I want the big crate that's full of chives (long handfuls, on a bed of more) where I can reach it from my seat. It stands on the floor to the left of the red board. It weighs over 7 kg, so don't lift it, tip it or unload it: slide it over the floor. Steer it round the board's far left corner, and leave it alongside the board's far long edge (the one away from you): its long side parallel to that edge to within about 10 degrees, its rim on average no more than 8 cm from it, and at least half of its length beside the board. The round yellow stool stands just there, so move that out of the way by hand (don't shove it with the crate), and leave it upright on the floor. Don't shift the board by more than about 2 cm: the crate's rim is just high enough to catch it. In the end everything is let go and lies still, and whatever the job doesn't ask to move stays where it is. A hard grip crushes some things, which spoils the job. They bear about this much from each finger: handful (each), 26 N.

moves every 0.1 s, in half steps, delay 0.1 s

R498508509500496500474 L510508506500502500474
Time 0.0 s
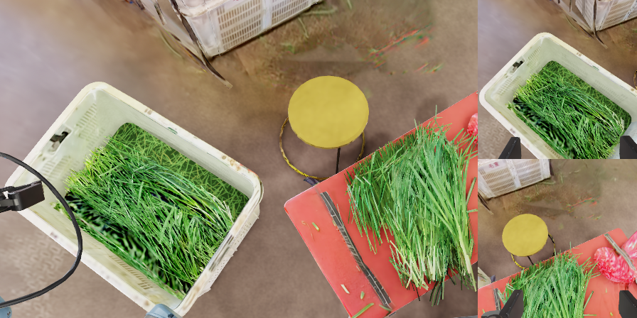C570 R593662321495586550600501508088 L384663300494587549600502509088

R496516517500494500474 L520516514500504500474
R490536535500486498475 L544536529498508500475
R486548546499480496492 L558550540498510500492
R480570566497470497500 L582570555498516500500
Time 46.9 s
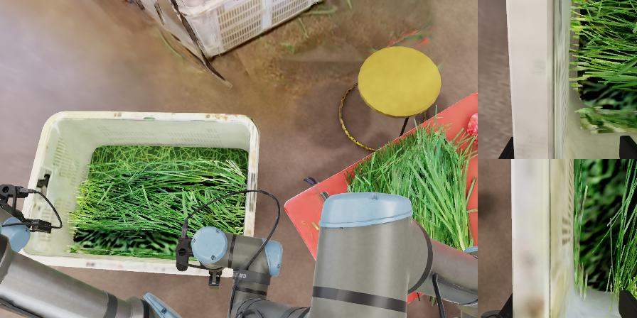C570 R446802281487599498506502600088 L309800306500600499600500493087

R504494519 L502498500
R504490528502500502500 L503498497
R506492527 L503498497500498500500
R504490528502498502500 L503498497
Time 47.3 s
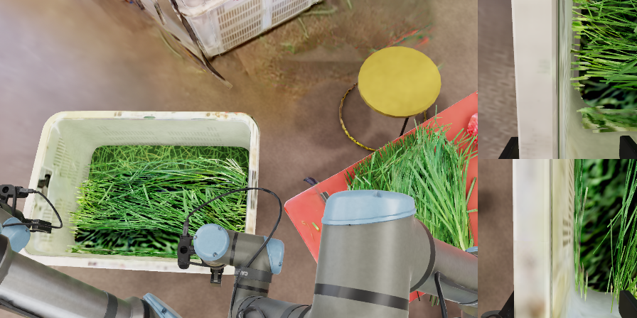C570 R447801282487599498505502600088 L309800306500600499600500494087

R505492530
R501492522 L502498498500498500500
R501492520503500503500 L502498498
R499490525 L502496498
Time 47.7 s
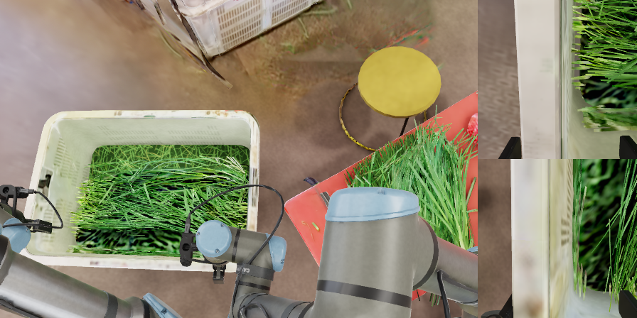C570 R448801284487599498503502600088 L310799306500600499600500495087

R501492522 L502498498500498500500
R501490522503500503500 L502498498
R500490527 L503498497500496500500
R503490530 L502498498
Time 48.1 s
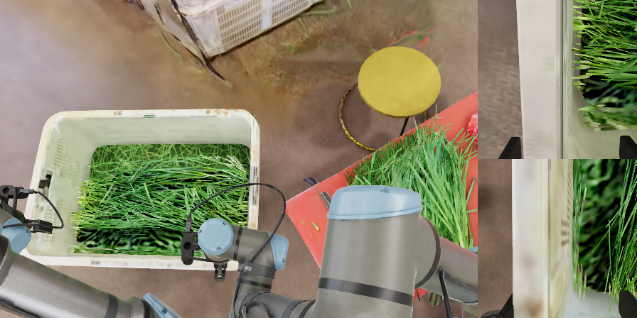C570 R449801284487599498503502600088 L310799306500600499600500496087

R501488533502498502500 L502498498
R501490533 L502498498
R497488533 L502498498500498500500
R503488540 L502498498
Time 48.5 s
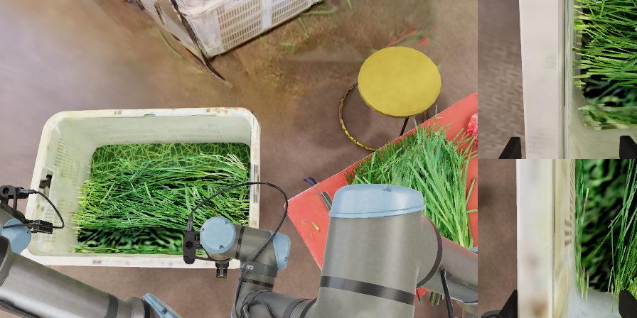C570 R450801286487599498501502600088 L311799305500600499600500497087

R500500500500500500500 L500500500
hold
R494502485
R496502491
